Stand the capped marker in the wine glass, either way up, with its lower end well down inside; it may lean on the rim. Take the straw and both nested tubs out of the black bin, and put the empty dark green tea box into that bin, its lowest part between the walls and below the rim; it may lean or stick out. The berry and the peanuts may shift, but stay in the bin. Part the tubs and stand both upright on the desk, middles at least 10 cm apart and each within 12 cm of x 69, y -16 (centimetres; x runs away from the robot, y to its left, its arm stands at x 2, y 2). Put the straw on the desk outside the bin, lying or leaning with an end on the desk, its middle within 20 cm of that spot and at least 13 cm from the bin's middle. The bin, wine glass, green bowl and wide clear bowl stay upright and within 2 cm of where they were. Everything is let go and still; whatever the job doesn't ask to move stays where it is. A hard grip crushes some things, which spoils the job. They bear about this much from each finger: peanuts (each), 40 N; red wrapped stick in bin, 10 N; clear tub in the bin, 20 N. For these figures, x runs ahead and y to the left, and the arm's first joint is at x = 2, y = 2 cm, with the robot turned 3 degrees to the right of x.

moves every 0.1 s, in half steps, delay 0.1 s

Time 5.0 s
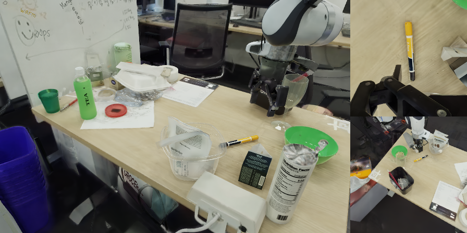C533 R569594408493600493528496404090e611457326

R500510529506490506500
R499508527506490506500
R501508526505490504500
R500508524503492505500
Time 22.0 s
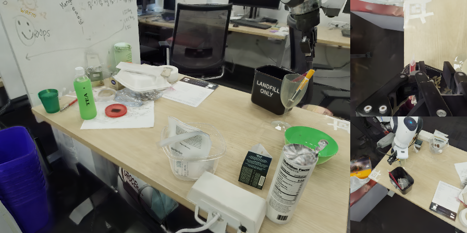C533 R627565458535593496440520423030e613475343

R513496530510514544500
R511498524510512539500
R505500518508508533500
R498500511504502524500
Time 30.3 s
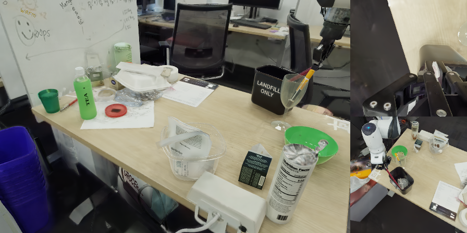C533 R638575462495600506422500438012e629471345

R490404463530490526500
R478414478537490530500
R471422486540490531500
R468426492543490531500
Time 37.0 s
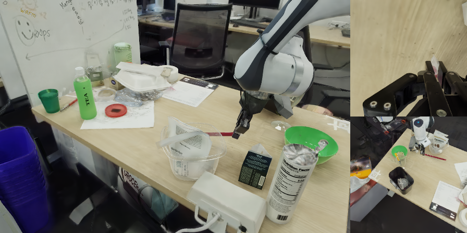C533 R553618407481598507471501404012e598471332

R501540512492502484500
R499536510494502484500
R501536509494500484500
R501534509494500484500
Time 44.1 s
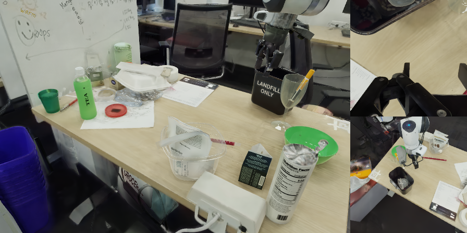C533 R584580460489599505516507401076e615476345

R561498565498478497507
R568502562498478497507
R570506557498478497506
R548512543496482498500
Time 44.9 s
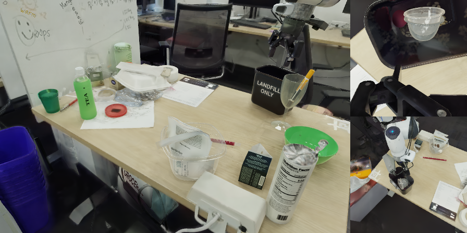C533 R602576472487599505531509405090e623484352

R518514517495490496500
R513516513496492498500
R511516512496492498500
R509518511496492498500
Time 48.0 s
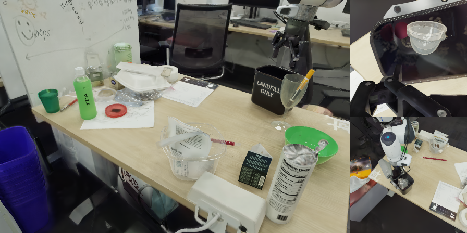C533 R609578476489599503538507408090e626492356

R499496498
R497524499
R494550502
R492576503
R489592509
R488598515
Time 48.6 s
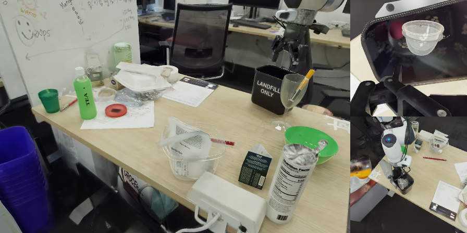C533 R608583474490599501538505408090e626493356

R488600518
R487598521505500504500
R487594523505500504500
R488592525506500506500
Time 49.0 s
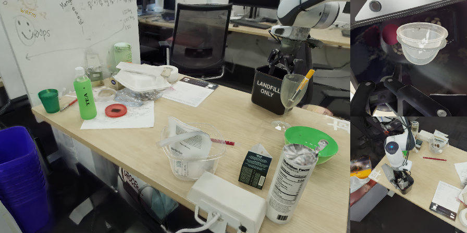C533 R608598473491600500538503408090e625499358

R486586529508500504500
R487566531508500504500
R487560531506500506500
R488552529506500506500
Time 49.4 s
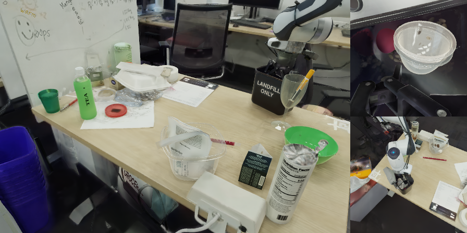C533 R607607473491600500538504408090e624504359

R488550529506500506500
R490542528506502506500
R490538528507502507500
R490534528507502507500
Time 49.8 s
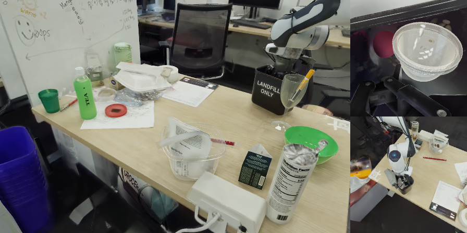C533 R607613473491600500539503408090e624509360

R490532528507502507500
R491532526507502507500
R491532526506502506500
R491532526506502506500
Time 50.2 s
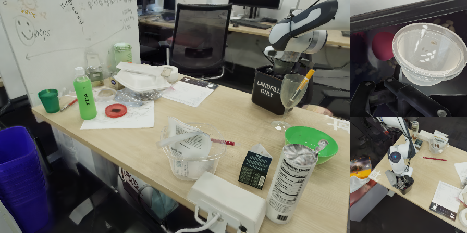C533 R606616474491600500539504408090e624511360

R491526526506502506500
R492522524506502506500
R494516523506502506500
R494514523506502506500
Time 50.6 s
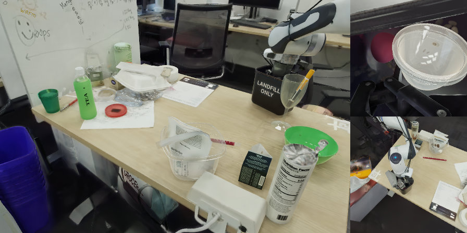C533 R606618474491600500539504408090e624513360

R494512523506502506500
R494514523506502506500
R496512522506502506500
R496504519506502506500
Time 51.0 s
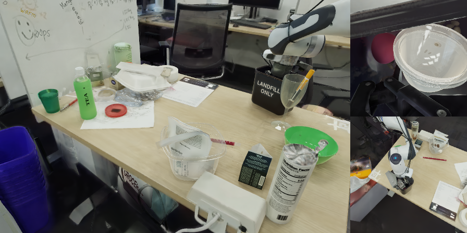C533 R606620475490600501538505408090e625515361

R497496517
R497490509
R496490505
R497494499
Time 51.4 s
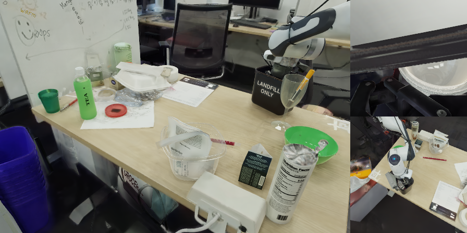C533 R606620477489599504538508408090e625518361

R498498497
R498500494
R498500494
R498500494
R501500494
R501500494
R501500494
R501500494
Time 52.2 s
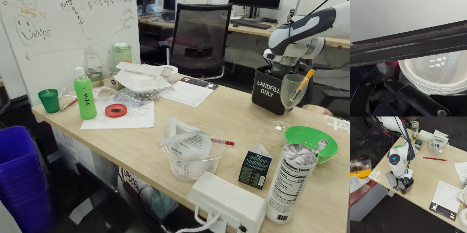C533 R605619477488599504537508408090e625518361

R501500494
R501498497
R501498497
R499496498
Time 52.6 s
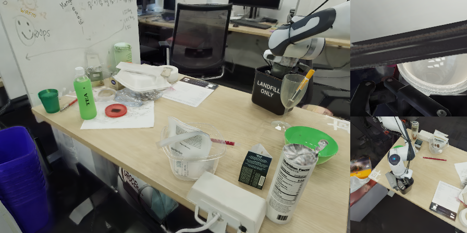C533 R605620477488599504537508408090e625517361

R499496498
R496496498
R494496499497500499500
R492498498e497516499
R492498498
R494498499
hold
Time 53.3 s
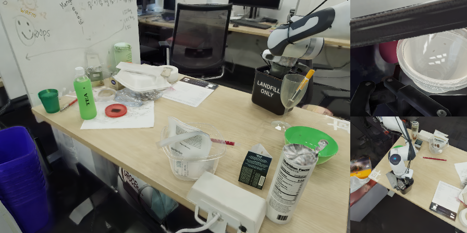C533 R604620477488599504538508408090e625517361

hold
hold
hold
hold
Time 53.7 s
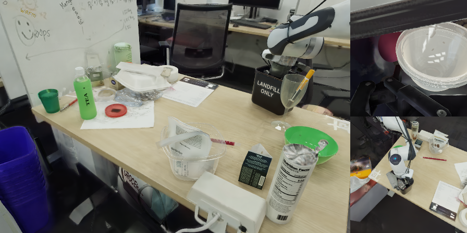C533 R604619476488599502538507408090e625517361

R498504504
R498508504
R499508503
R499508503
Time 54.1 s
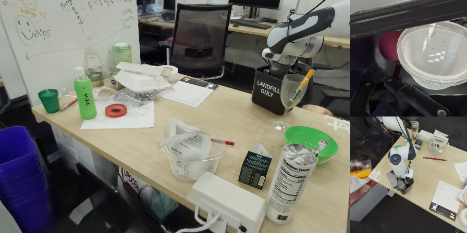C533 R604619476488599502538506408090e625518361

hold
hold
hold
hold
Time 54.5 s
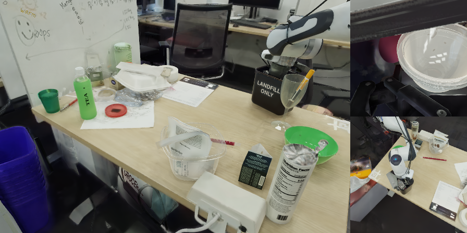C533 R604620477488599502537507407090e625520361

hold
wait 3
R501502497
R501502497497500499486
R501502497497500499486e500508500
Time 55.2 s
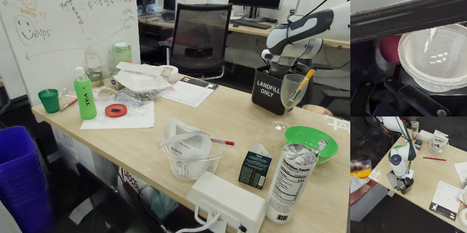C533 R604620477488599502537507407088e625520361

R502502499499500498488
hold
hold
hold
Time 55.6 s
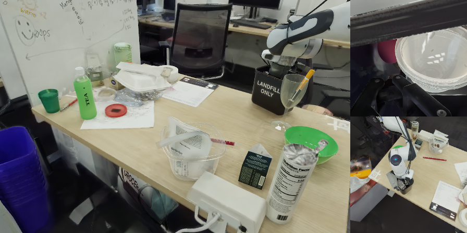C533 R604620476489599502537506407076e625520361

hold
hold
hold
hold
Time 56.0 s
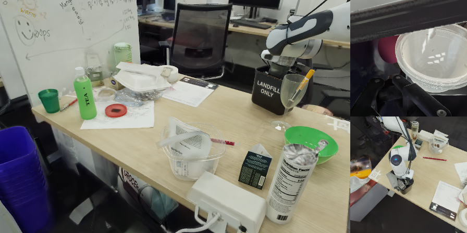C533 R604620477489599502537506407076e625520361

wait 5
R500500500501500502507
R500500500501500502507
R500500500501500502506
hold
hold
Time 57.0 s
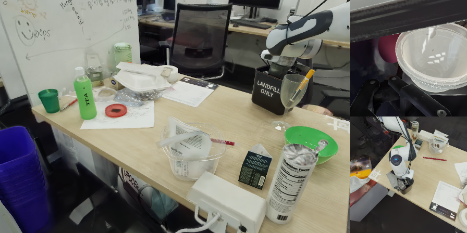C533 R604620477489599502537506407083e625521361

hold
hold
hold
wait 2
R499496498498498501492
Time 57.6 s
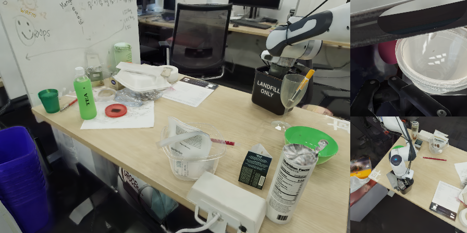C533 R604621477489599503537507407083e625521361

R499494498498498501492
R499494498498498501493
R499496498
R499496498
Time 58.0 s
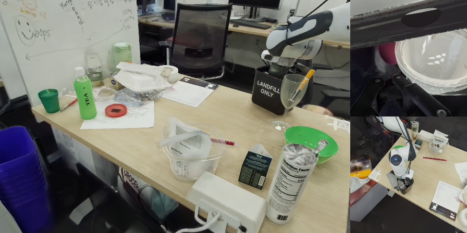C533 R604620477489599503537507407075e625520361

R498498497
R498498497
R498498497
hold
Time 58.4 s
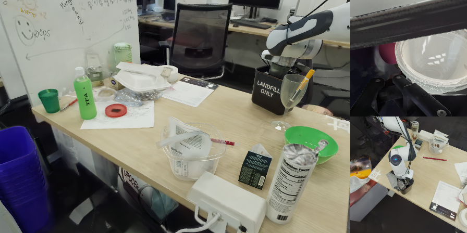C533 R604620477489599502538506408075e625520361

hold
hold
hold
hold
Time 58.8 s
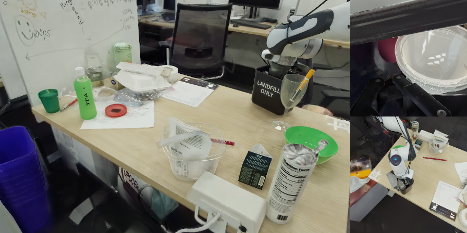C533 R604620477488599502538506408075e625520361

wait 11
R503472501
R504440499
R506408498
R510384493
R513366484
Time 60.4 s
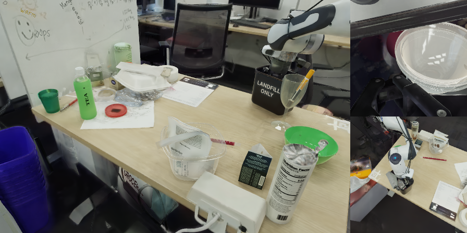C533 R603613479488599504538508408075e625517361

R516358477
R520356472495500496500
R520356469496500493500
R522354468500502483500
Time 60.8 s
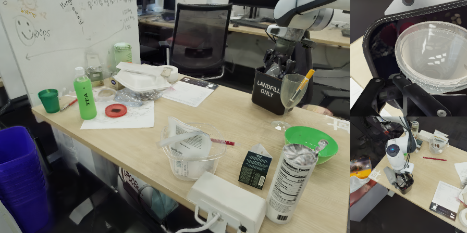C533 R604590480487599504538509408075e625504359

R525350469506502469500
R519394468504504471500
R511436466500504478500
R512476468498506487500
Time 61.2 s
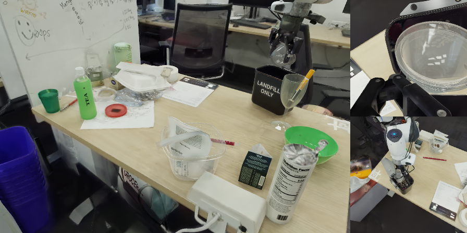C533 R605572479496600508540509409075e623493356

R519500475496506491500
R522504478497506492500
R518498483498506494500
R510496486499506496500
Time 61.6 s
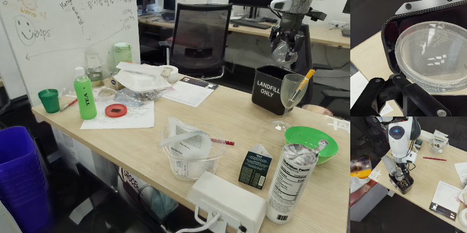C533 R607572478498600506539507408075e622490354

R504496488
R501502490
R499508496
R500510500
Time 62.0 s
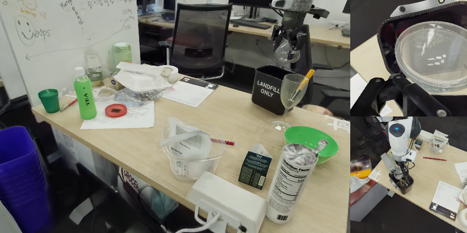C533 R607571476500600506537506407075e622488353

R501508504
R502504506
R500500507
R499500506
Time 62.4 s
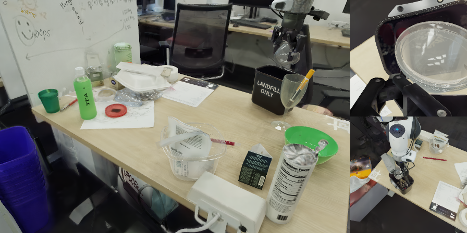C533 R607572476500600506537506407075e622487353

R499500506
R499500506
R499500506
R499500506
R499500506
R498500504
hold
R499504503
R501504502
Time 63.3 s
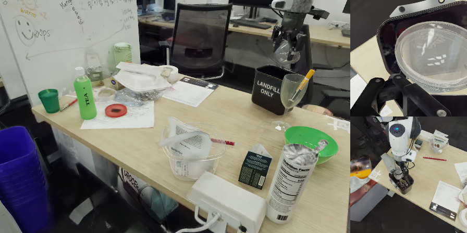C533 R607571476500600507537506407075e622487353

R501504502
hold
hold
hold
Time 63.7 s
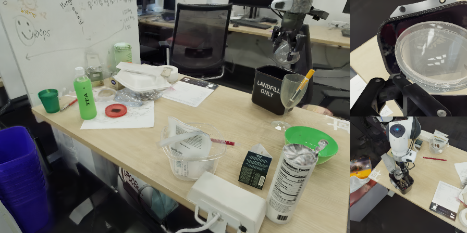C533 R607572476500600507537506407075e622488353

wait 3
R498500497
R498500497
R474504486507492488500
R449510474515484476500
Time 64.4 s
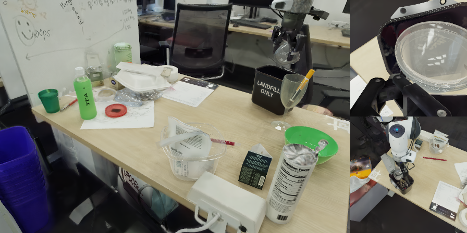C533 R607572477500600507537506407075e620487353

R426514465524478464500
R414514452528476459500
R417512440530476458500
R428512435530478458500
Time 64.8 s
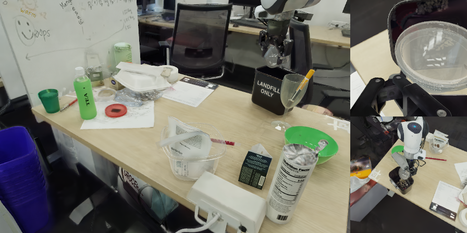C533 R595575476515597518549509413075e612485349

R440518436529478461500
R445526440529478464500
R468518452521484474500
R468524456520486477500
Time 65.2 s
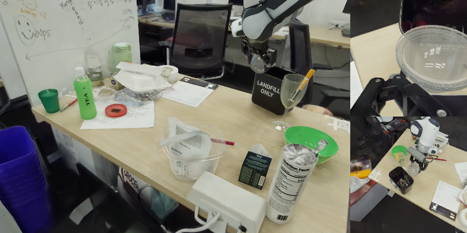C533 R582581468533588535563508422075e598482340

R465528463524484474500
R468526471522486478500
R457540469523484477500
R451548470524482474500
